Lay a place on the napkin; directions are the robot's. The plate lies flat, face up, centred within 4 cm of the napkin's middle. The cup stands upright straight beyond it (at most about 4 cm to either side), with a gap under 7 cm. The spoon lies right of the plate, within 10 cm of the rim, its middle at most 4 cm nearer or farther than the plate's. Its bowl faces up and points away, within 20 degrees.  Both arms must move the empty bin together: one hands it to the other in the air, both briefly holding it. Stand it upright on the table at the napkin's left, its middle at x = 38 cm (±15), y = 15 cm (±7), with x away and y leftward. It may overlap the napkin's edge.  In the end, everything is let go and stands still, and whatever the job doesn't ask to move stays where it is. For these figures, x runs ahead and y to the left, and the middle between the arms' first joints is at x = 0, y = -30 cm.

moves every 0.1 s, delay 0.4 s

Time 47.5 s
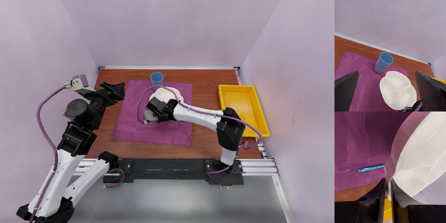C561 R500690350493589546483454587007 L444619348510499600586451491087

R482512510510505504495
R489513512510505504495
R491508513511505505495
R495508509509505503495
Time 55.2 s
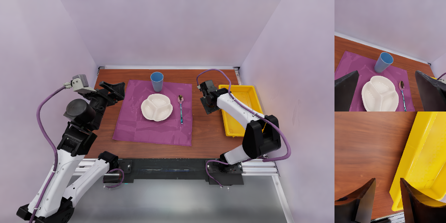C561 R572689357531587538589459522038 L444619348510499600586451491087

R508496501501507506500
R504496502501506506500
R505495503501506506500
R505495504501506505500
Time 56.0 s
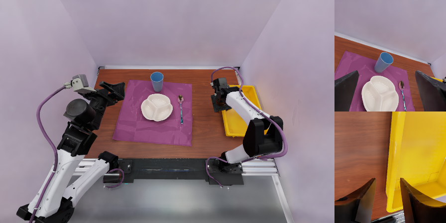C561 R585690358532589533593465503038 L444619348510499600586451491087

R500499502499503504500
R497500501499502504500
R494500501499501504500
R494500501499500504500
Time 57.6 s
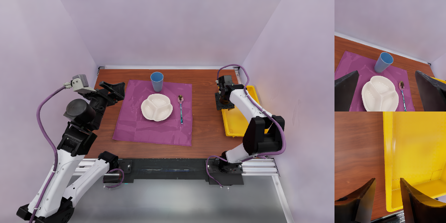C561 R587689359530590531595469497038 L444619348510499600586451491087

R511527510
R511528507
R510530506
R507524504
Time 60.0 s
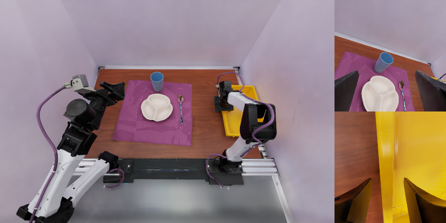C561 R593707365530590531595469496050 L444619348510499600586451491087

R499500499500500500460
R499500499500500500460
R499500499500500500461
R499499500500500500488
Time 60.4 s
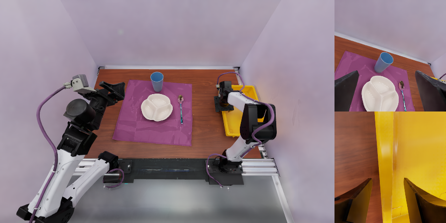C561 R594707365530590531595469496050 L444619348510499600586451491087

R499499500500500500489
R499499500500500500489
R499499500500500500489
hold
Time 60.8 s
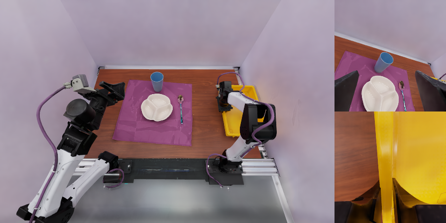C561 R594707365530590531595469497013 L444619348510499600586451491087

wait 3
R502486503502500497490 L504503501496502501463
R504472506504500493490 L507506502492503502463
R498459505504500493490 L510508503488505503474
R493446504504501493490 L513508503487506503500
R489437504505500494490 L514510501486507503500
R488433505507499494490 L514512499485508503500
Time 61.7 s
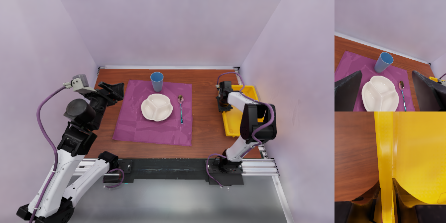C561 R593707365530590531595469497013 L444620349510502599587451492052

R485438501507496494490 L514512499485508503500
R482444497506492493490 L514511499485508503500
R477450495505488493490 L514511498485507503500
R474453496505485494490 L514511498485507503500
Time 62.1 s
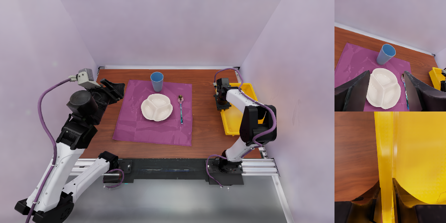C561 R587697365528591531595470502013 L447622351514514598589454494051

R473454498506483494490 L513511497485507503500
R471454500507480494490 L514511496485507502500
R470455500508479495490 L514509495485508502500
R468456499508477496490 L514510496485508502500
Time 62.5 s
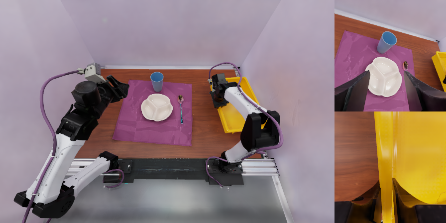C561 R578689363525591534595470512013 L450625353518527594590457495051

R467457498508477497490 L514510496485508502500
R466458496507476498490 L514511496484507503500
R465459494507475499490 L513510495484507503500
R464460493507475500490 L513510495485507503500
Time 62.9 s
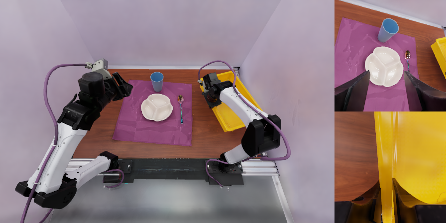C561 R565681360518590539589468534013 L454628354522543588592460496051

R464462490506475500490 L513511494485507503500
R464462489506475501490 L513511494485508503500
R464463487506474501490 L514510494485508503500
R464464486506474502490 L513510494485508504500
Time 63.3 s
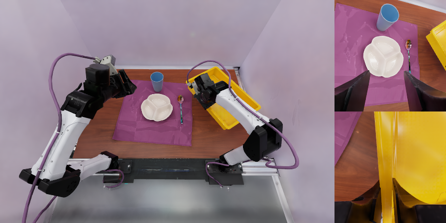C561 R553676356508591542577468555013 L458631355525555579593462497051

R464465484507474502490 L513510493484508504500
R463465484507474503490 L513510493484509504500
R463466483506474503490 L512511492484509504500
R463466483506474504490 L512512491484509504500
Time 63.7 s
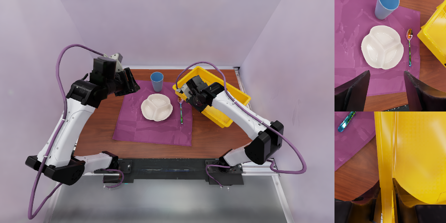C561 R542672350498591540563470571013 L461634356527565571593464497051

R465468484506476504490 L511511490485508504500
R469471486506479504490 L510508490486508504500
R474473490505482504490 L508507490488507503500
R482476497506488504490 L505505489491506502500
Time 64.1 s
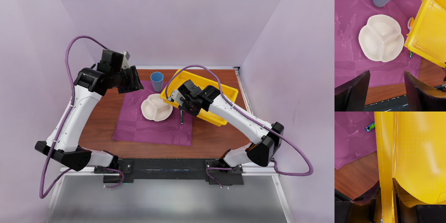C561 R529668341486592536540472587013 L465637358528576558594467497051

R484477500506490504490 L504504489492505502500
R485480501506491504490 L504503489493505502500
R484480501506491504490 L505501492494505501500
R483480502506492504490 L505503492494504501500
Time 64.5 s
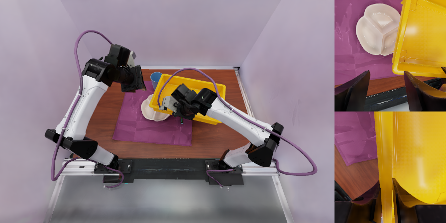C561 R522665335479593532524473593013 L467639358529582550595469496051

R484480503506492504490 L504503492494504501500
R484481504506493504490 L504502492495504501500
R484482504506493504490 L505501493495504501500
R485482503505493504490 L505501492495504501500
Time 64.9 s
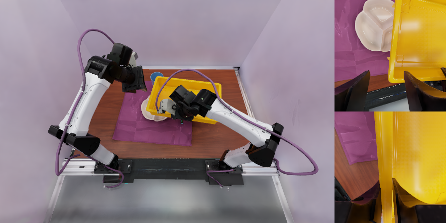C561 R520664332477593529516474595013 L468640357529585545595470495051

R486483505505495505490 L504501493496504501500
R489483507506497505490 L503501492496503501500
R490483509506498505490 L502500492497503500500
R491483509506498505490 L502499492497503500500
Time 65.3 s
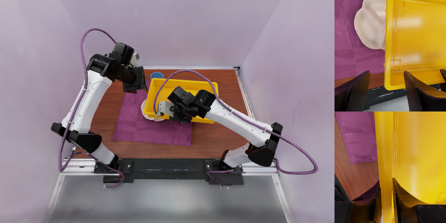C561 R518663330475593528511474596013 L469641357528586542596471495051

R491483509506498505490 L502500493498503500500
R491483509506498505490 L502500494498502500500
R492485509506499504490 L501500496
R494489507505499503490 L500500497
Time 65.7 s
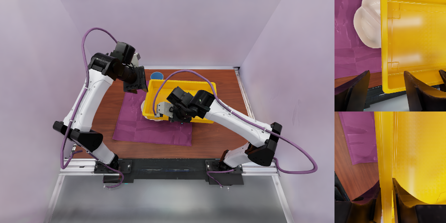C561 R517663329475593526508475596013 L469641357528587540596471494051

R496495505504500502490
R498497505503500501490
R499498504
R500499503
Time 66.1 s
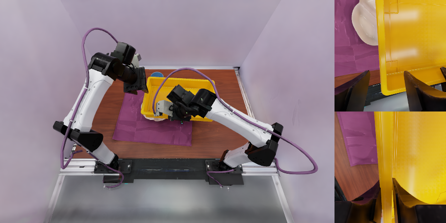C561 R515660330471591529508472596013 L469641356529588538596471493051

R501499502
hold
hold
hold
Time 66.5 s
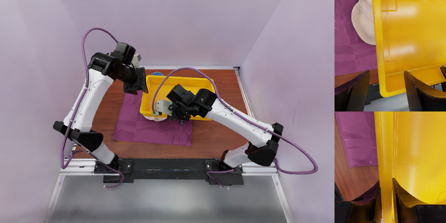C561 R514659331470591530507471595013 L469641355529588538596471493051

hold
L499513505
L498525510
L501534514
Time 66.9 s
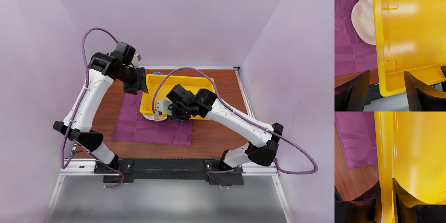C561 R514659332470590531508470595013 L469641355529588538596471493051

L504529516502499499500
L505518517505499498500
L504507514506499497500
L504507512505499498500
L503507510504499498500
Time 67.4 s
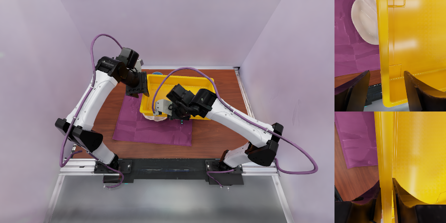C561 R514659332470590531508470595013 L470651357527590533596473494051

L503508508503499499500
L502509507502498499500
L502508507
L501509507
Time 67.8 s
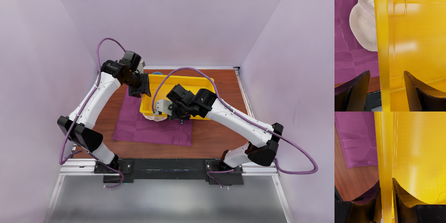C561 R514659332470590531508470595013 L471654360528589536596472493051

L502510506
L501511506
L501509505
L500507504
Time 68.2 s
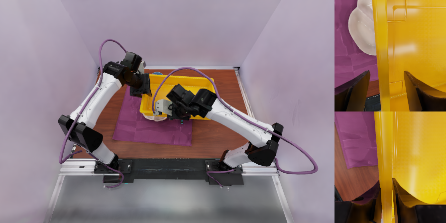C561 R514659332470590531508470595013 L472656362529588537596472493051

L500505503
L500506502
L499506502
L499506502
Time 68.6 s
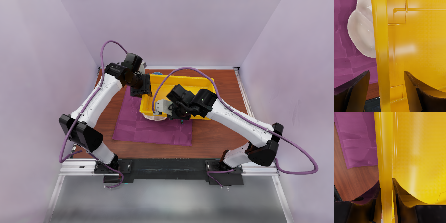C561 R514659332470590531508470595013 L473658362529588538596472492051

L499505501
L499503501
L499501501
hold
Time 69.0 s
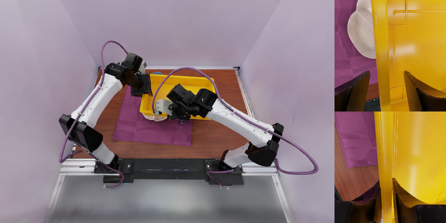C561 R514659332470590531508470595013 L473658363529588538596471493051

hold
hold
L499500500500500500460
L499500500500501500460
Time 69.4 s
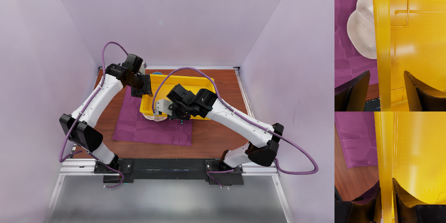C561 R514659332470590531508470595013 L473659363529588538596471494051

L500500500500501500461
L500500500500501500487
L500500499500501500489
L500500500500500500489
